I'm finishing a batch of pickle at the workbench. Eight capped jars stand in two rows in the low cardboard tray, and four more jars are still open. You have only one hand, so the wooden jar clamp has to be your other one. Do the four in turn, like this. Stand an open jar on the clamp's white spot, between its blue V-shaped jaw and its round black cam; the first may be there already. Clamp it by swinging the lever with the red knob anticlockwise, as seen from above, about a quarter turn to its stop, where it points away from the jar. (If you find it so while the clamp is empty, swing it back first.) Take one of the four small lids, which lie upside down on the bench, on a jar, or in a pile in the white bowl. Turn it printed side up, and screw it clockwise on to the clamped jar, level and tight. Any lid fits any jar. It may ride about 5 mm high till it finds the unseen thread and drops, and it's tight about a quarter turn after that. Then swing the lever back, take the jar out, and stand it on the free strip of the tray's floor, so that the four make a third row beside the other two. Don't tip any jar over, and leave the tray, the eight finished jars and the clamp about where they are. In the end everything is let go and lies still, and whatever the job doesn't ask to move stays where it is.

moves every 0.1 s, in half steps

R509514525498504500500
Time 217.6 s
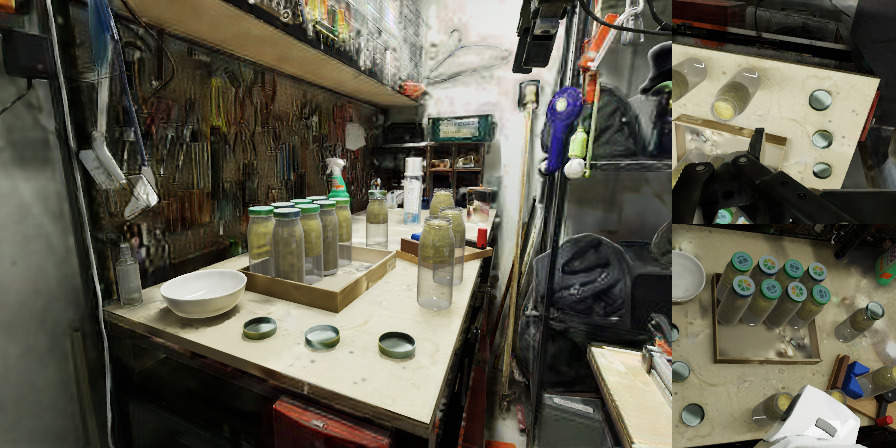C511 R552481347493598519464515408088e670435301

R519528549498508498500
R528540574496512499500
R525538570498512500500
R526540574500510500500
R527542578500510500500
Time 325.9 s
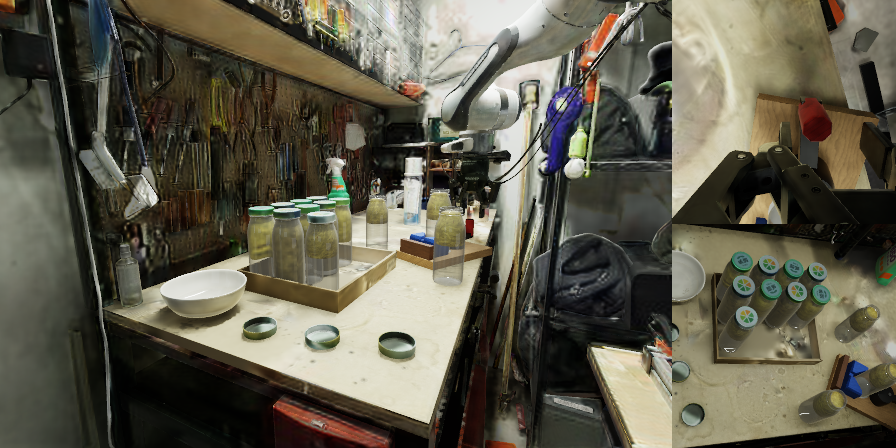C511 R596543485500600500567500426054e610437372

hold
hold
hold
R500454500496498503500
R500408500495498505500
R500362498493496506500
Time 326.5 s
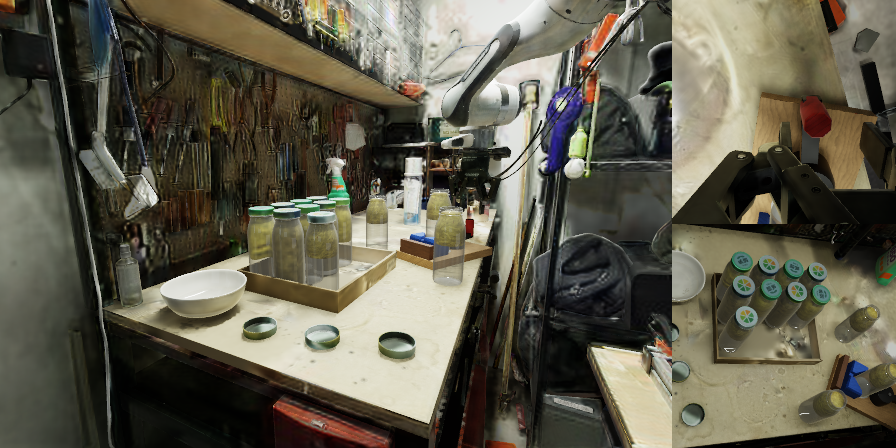C511 R596538485500600500567500426054e611436371

R499332496491494508500
R496340489489494508500
R492358483489492508500
R483402469488490509500
R473436457486490511500
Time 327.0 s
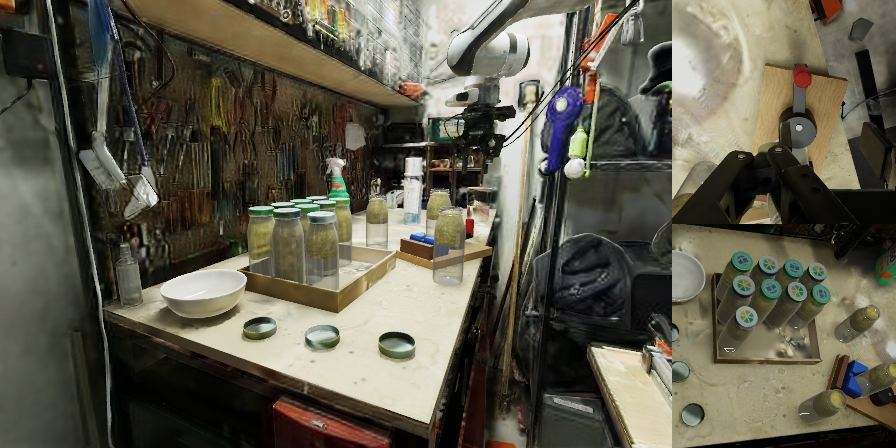C511 R596511483496600498568501426054e613431366

R461472439484488512500
R447492423484488513500
R445502424487490515500
R443508412487490515524
R443510404487490515524
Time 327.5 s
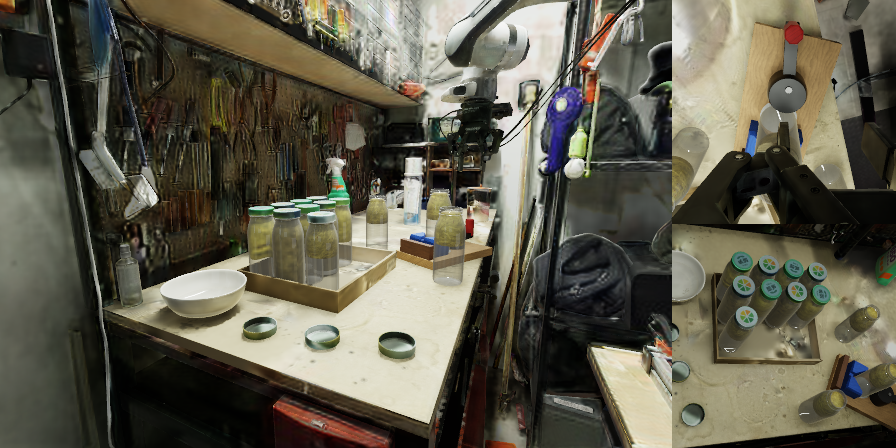C511 R589511473493599491571498429060e614429361

R442510398487490517522
R452506416489492515513
R452506418491494516500
R450508417491494516500
R442512410489494517500
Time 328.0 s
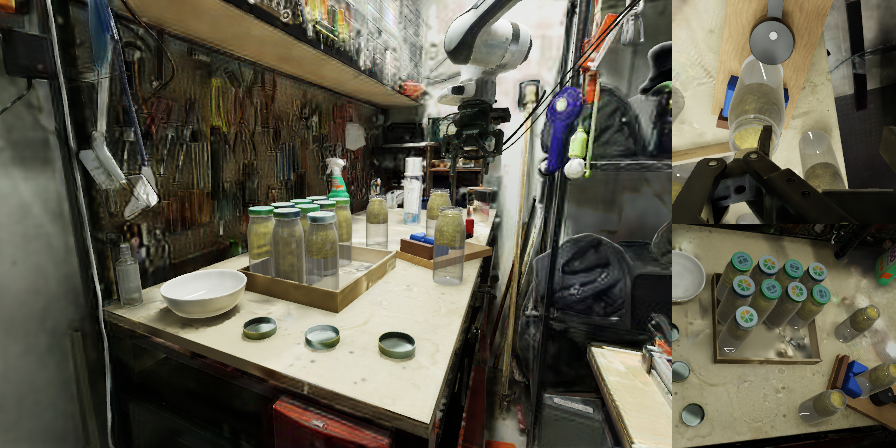C511 R581513458489598484574497433078e616425354

R450508429493494516500
R448508427493496516500
R448508425493496516500
R443510416493496516500
R451506433495496513500
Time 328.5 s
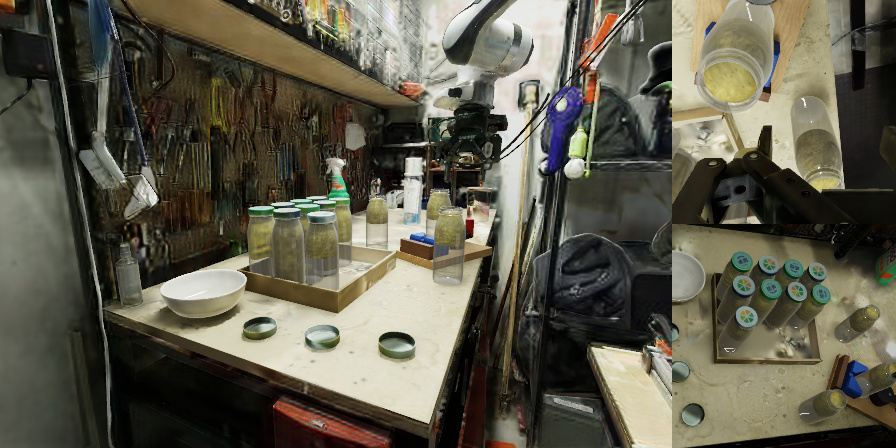C511 R575516446486597479576497435078e617423349

R450506429495496513500
R448506425493496514500
R442508416491498516500
R451504433495498513500
R451504433495498513500
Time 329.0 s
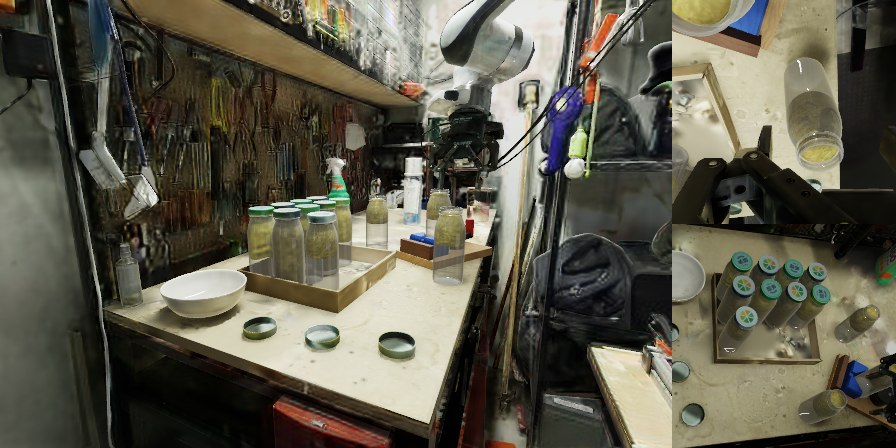C511 R566520432482595473579497439078e619421343

R448504427493498514500
R442506418491498514500
R452502435492500512500
R452502435494500511500
R449502431493500514500
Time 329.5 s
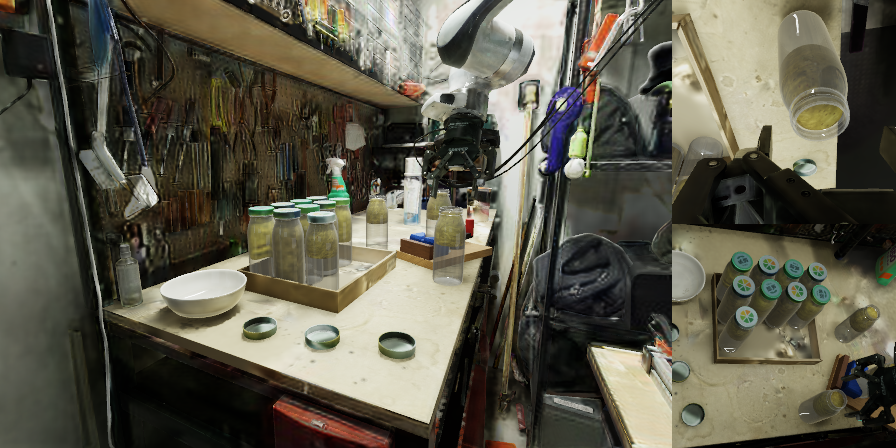C511 R559523419479592467581497441078e620420339

R443504422493498514500
R452500437494498511500
R451500433494498511500
R446500430493500514500
R443502422491500514500
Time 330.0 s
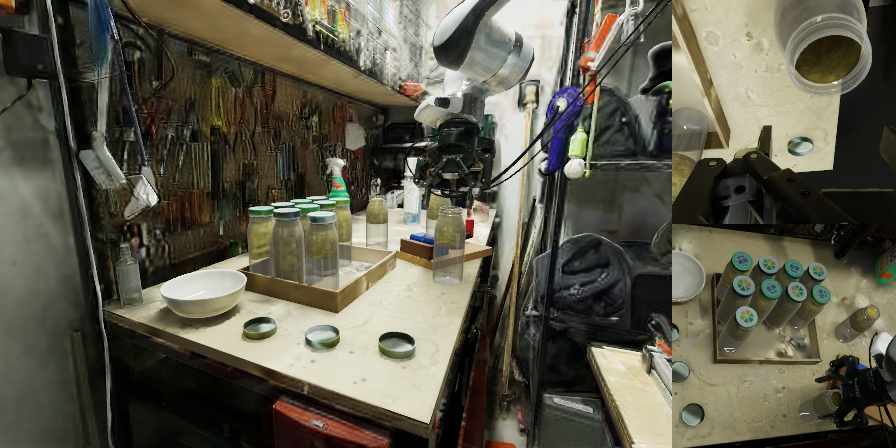C511 R552526406477589462582497443078e621419336

R452500438492500512500
R452500437492498512500
R447500433492498512500
R441502424491498514500
R450498439494498511500
